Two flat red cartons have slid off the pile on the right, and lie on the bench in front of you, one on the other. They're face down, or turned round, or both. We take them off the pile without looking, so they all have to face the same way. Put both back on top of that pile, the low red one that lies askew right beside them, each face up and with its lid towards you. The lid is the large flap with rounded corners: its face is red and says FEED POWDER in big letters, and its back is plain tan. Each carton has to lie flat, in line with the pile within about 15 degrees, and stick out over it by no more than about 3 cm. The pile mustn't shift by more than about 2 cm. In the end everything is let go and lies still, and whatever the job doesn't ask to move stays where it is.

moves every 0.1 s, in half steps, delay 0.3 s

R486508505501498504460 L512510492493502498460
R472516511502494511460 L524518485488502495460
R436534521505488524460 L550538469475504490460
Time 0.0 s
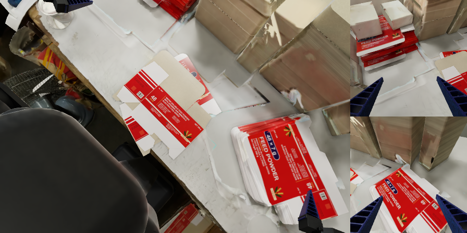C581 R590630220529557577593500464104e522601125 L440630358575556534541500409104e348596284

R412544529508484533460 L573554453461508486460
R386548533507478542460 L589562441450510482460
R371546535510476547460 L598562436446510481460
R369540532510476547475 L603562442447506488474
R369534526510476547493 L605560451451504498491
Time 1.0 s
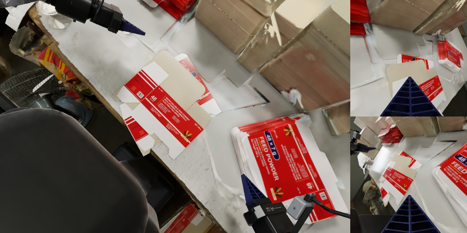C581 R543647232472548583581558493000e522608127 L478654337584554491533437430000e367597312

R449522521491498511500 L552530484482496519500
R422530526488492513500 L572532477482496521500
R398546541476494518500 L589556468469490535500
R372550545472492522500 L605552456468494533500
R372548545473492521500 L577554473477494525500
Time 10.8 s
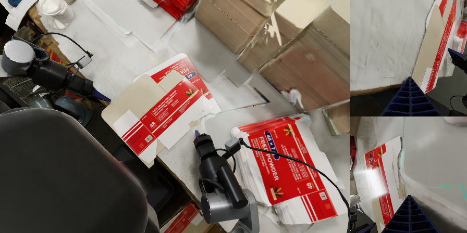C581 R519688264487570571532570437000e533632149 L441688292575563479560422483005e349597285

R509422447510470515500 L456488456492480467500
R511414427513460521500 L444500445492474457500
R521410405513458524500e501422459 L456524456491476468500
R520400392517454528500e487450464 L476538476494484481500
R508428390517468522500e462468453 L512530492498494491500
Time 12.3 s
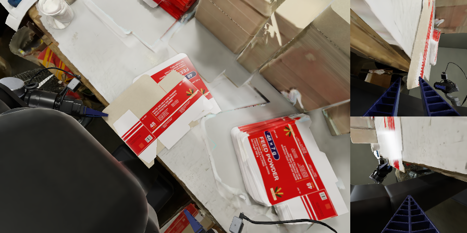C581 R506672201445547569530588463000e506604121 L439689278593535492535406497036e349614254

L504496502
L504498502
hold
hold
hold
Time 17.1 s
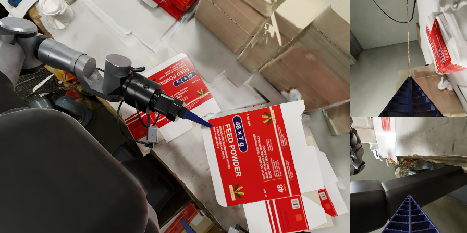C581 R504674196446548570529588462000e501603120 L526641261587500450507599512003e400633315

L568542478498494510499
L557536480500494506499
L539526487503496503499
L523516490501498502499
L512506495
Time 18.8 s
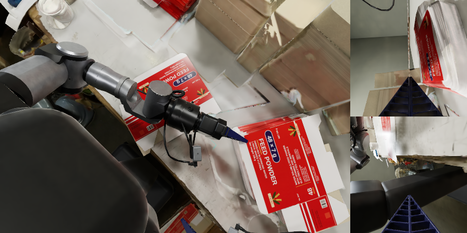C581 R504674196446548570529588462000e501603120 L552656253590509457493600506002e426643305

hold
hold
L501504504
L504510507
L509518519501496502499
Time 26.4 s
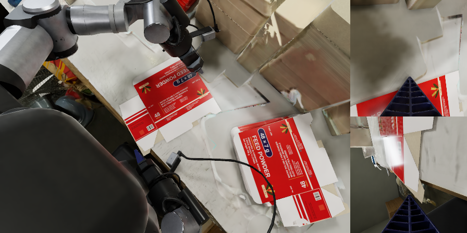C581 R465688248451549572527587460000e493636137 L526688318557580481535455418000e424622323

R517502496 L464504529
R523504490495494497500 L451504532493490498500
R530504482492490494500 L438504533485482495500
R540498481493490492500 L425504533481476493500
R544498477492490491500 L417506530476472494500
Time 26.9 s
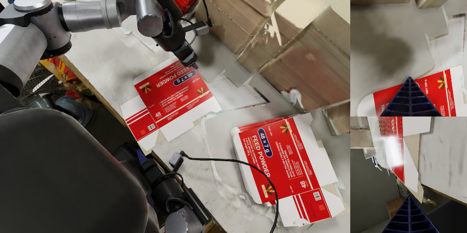C581 R467688248450549571527587459000e496636137 L520688324558579480536454419000e418622323

R547498481492494491500 L413506522475474495500e412512478
R546498483495496494500 L412504518475476495500e417510472
R550498488496498495500 L409506511475478495500
R555502490495500494500 L409508508475480498500
R554502495496502495500 L409508499472482501500
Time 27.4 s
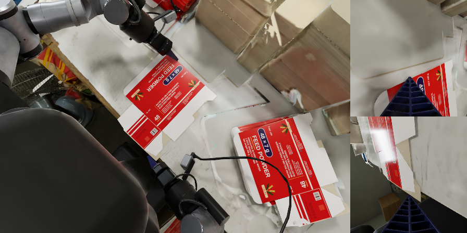C581 R477689242448557564535582455000e506635137 L501688331568571479548436440000e397623321

R555502500496504495500 L408508495473484502500
R556504504497504497500 L407510488474488504500
R555502505499504498500 L409510484477492504500
R557504511500508494500 L412510478484496503500
R556502515502512493500 L413510473490498504500
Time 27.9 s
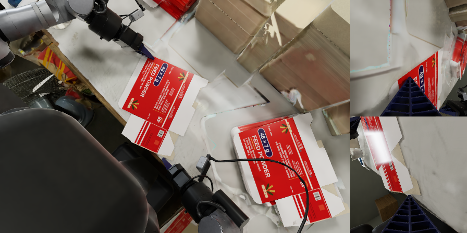C581 R490688241450561562537579452000e513633137 L478687331573563474554423466000e380621314

R551502519503518492500e483506499 L415510463495500504500
R549502523505522488500e473508497 L417508456
R546502526505524488500 L425504451498502501500
R543502528504524489500 L428504448
R539502532502524490500 L433504442500502503500
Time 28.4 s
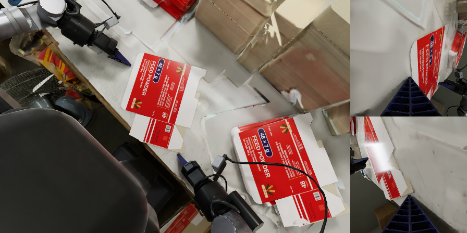C581 R503688245461561569536579450000e514633138 L457688324573561469556421475000e367617306

R500500500500500500500 L500500500500500500500
R500500500500500500500 L500500500
R520508504497508497500 L489500494
R507500505 L487504488
hold
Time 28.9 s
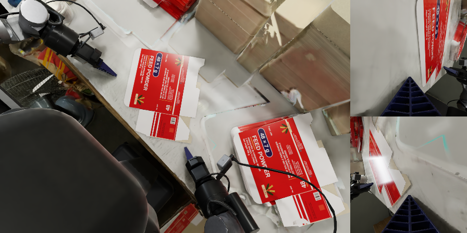C581 R510688250473561574533578447000e510635138 L446688316573561468555420475000e359612299

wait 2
R502486496 L497486503
R503472492 L495470504
R502452477501494502500 L511462504506504500500
R500438463501486504500 L523462499510510502500
R500422442502474509500 L557476495521522500500
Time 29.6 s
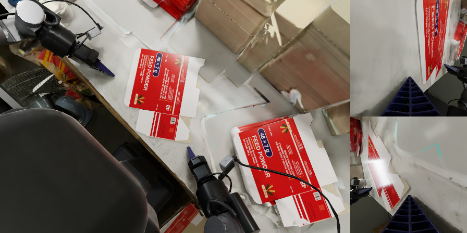C581 R511687250476562575533578446000e511633137 L444686315573561469556421475000e358610299

R500412423503464516500 L586492492531530499500
R506426413502468514500 L613492486537538500500
R507438411502474511500 L626492486541542499500
R499482408502488509500 L635488491543544497500
R496520408502500506500 L635488491544544499500
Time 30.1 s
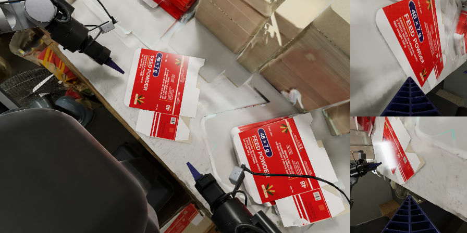C581 R510667236453556568535583457000e518621131 L458682315566568469551429451000e364607307

R486542398501508507500 L635486496544546499500
R485554391502510506500 L633486498543546500500
R485550404502510506500 L636488506544542502500
R490540424502510506500 L637486508545542500500
R493522456501506504500 L627492509541540501500
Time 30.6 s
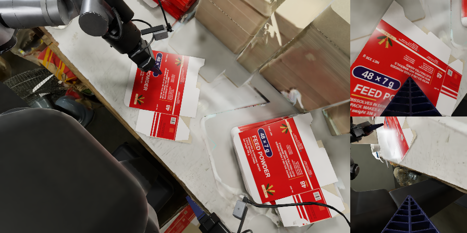C581 R508667211445550567533587463000e506614124 L492680315554580476522458412000e392615322

R497510479 L618498511538536501500
R499504493 L587512512528526502500e596504480
L559522507518516503500e565510478
L525520505507506502500
L508508501
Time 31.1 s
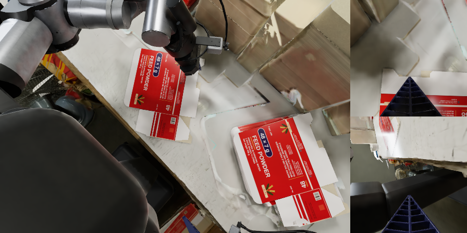C581 R506674197446547570529588463000e496613123 L524679317547587490487495401000e427617325

L500506503
hold
hold
L499502496
L499502496
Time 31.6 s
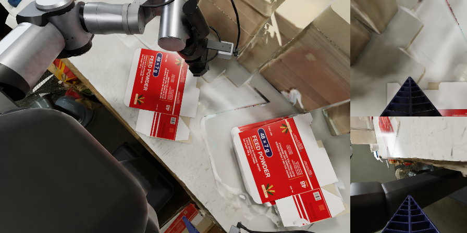C581 R506675197446547570529588463000e496613123 L530681318546588493482501402000e435618322

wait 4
L500510500
L500522500
L500532503
L500534503
L497526503
L497518503
L498508504
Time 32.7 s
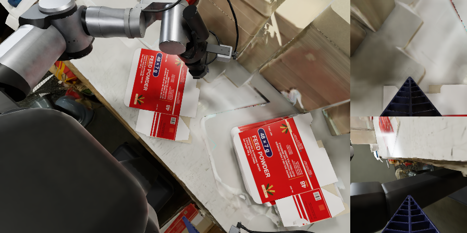C581 R506675197446547570529588463000e496613123 L530686318546588492482500402000e435620321

L495506504
L487506509
L479506513
L469506522501494502500
L460506527501490502500
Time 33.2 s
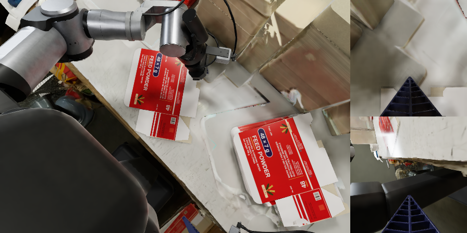C581 R506675197446547570529588463000e496613123 L530689318547588492482501402000e434621321

L450506531501488502500
L445506532500486503500
L443506532500484503500
L443506529500484503500
L442506524501486502500
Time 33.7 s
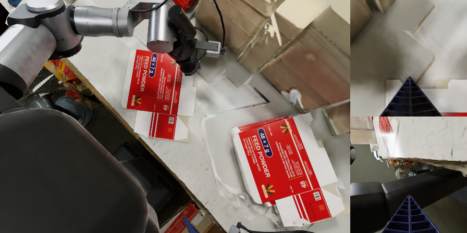C581 R506675197446547570529588463000e496613123 L522689323548588495489501401000e426621323

L440506523501486502500e445508498
L438506520500484503500e445508495
L438506517500484503500
L437506513500486503500
L435506511500486503500
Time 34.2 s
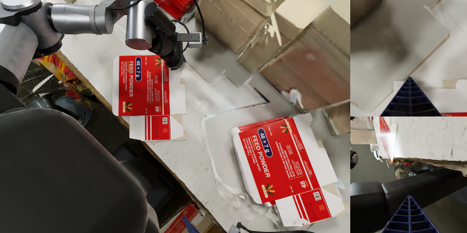C581 R506675197446547570529588463000e496613123 L508689329548588502503501400000e412621324

L436506508500484503500
L436506506500484503500
L438506501500486503500
L436506500500486503500
L435506496500484503500
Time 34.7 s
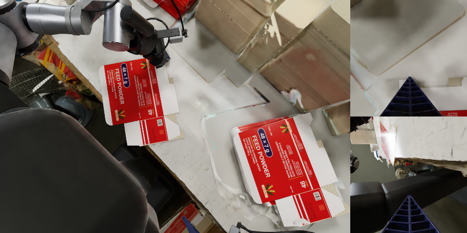C581 R506675197446547570529588463000e496613123 L494689332547588509518501402000e399619323

L500500500500500500500
L500500500500500500500
L491498505500490497500
L484502503
hold
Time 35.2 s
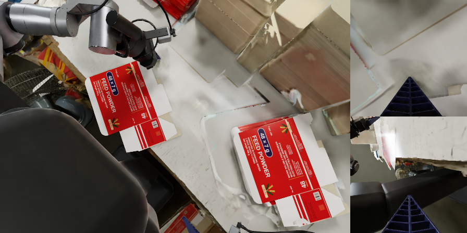C581 R506675197446547570529588463000e496613123 L486688332546588512524500403000e391617322

hold
L500498503
L501482504
L502468506
L492460497495498497536
L475460487489494496536
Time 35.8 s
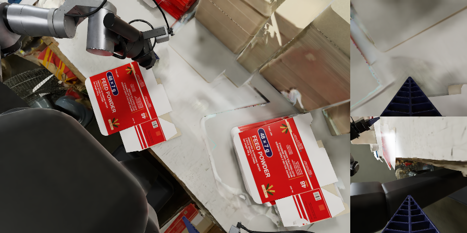C581 R506675197446547570529588463000e496613123 L485688332546588513527500404000e389616322

L437480465474488491526
L406498441461482486507
L383510435454478487500
L381504431451478487500e413390443
L377500438450476488500e424426428
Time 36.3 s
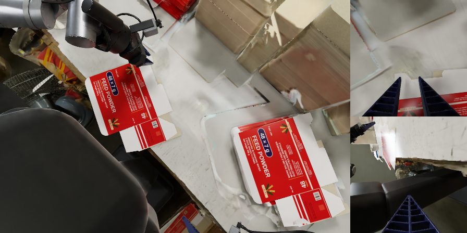C581 R506675197446547570529588463000e496613123 L476681326551586503533483407035e379607319

L375494436448474487500
L366490444444470485500e408524368
L362484448444470485500e426534363
L374484462451472487500
L385482462451474487500
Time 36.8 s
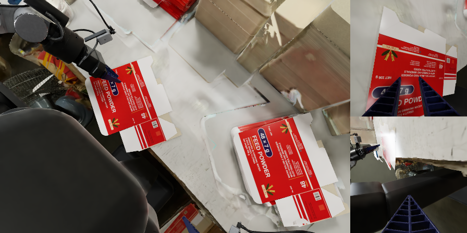C581 R506675197446547570529588463000e496613123 L447680307564573475542440432036e357591302

L405500474458478486500
L427520484466484485500
L464544495477490486500
L490562506488496486500
L508556503494500487500
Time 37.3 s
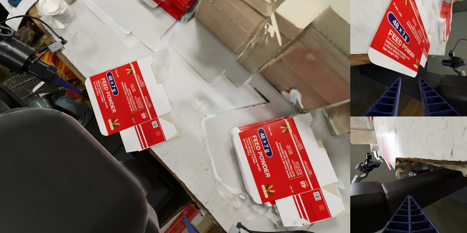C581 R506675197446547570529588463000e496613123 L418676296579548463541412475036e347600279

L517546501494498490500
L529526491498498494500
L538510486
L543500479
L543500479
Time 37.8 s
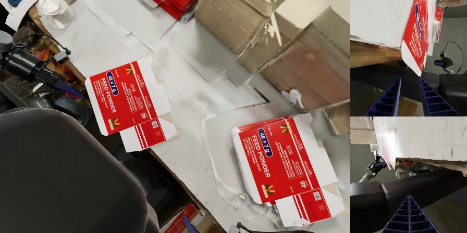C581 R506675197446547570529588463000e496613123 L418689295585535461532406486036e353617281

L532500482
L521498487
L509500492
L503500497
hold
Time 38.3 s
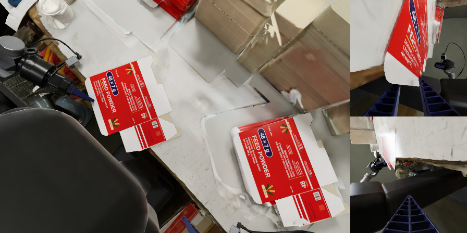C581 R506675197446547570529588463000e496613123 L427689291586535462531406485036e353618279

hold
L509500495
L516500491
L515500490499502498465
L509500492499502498465
L505500496500500500479
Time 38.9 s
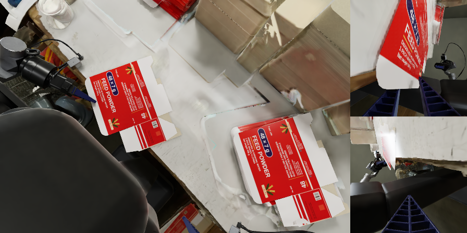C581 R506675197446547570529588463000e496613123 L429689291586535462531406485036e352618279

L500502500501500502486
L498504501501500502486
L498504501501500502486
L498500501
L497496503500500500490
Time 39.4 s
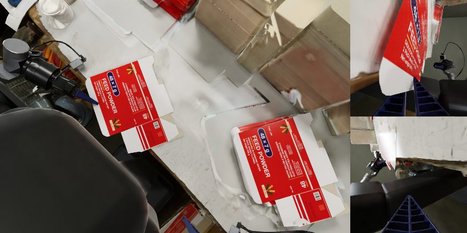C581 R506675197446547570529588463000e496613123 L431689289586534461531406486015e352619278

L495476507496500493490
L494456511494500487490
L502438511493498482488
L509426511492498478491
L528416499492500478495
L546412489490500479500
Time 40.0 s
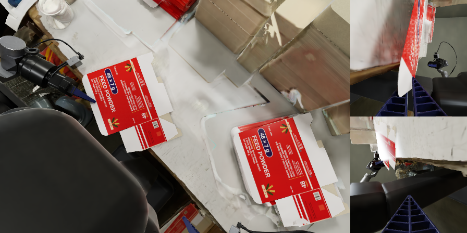C581 R506675197446547570529588463000e496613123 L430682290588526460524403489008e352618278

L577412467490502479500
L601420454493502482500
L629426435495504486500
L648434424495504488499
L665442412498506489499
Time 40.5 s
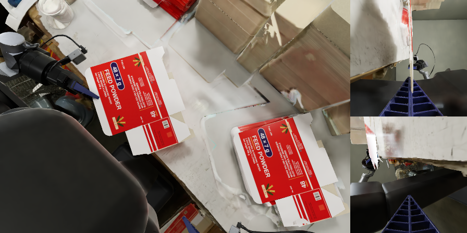C581 R506675197446547570529588463000e496613123 L443661287591507459507400498003e352618277

L675452406499506493499
L681462400500506494499
L681472398500508494499e634590590
L676488400500508497499e669570602
L661502410503506500499
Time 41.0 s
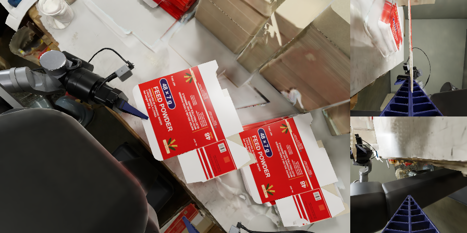C581 R506675197446547570529588463000e496613123 L486650268591503458503400499002e363629285

L593504440504506502499
L575506446504508499499
L563518463504504502499e620462549
L591522450508506503499
L614532443508504506499
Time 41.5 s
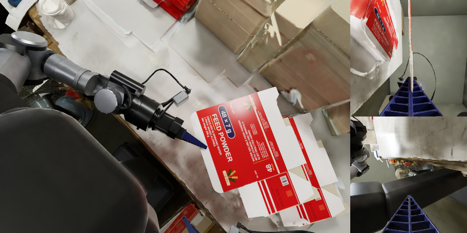C581 R506675197446547570529588463000e496613123 L524649248590502456502400499003e403638310

L616528438508504503499
L589530459505502503499e584514450
L572524469504500502499e557516453
L545516487
L520506493501500502499
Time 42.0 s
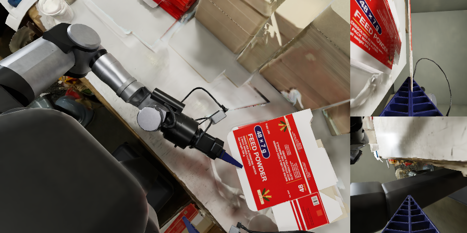C581 R506675197446547570529588463000e496613123 L549655234588507453505400494003e437633311

L510502499
L503500497
hold
hold
L501504504
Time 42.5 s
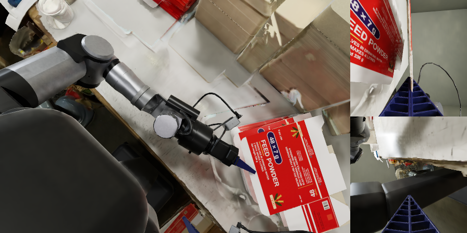C581 R506675197446547570529588463000e496613123 L557657231588509454506400493003e444635305

L502510509
L506514519
L505518524
L507516523498496501514
L506510516498496501508
L504510505506498513512
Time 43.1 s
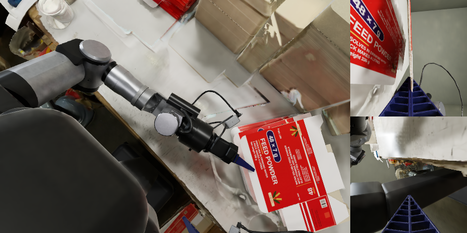C581 R506675197446547570529588463000e496613123 L558660233588509453506400492003e443637304

L506518500514500528508
L503526497529506539515e625304540
L502532493531504547511
L493522498527504537506
L483514504522504526500
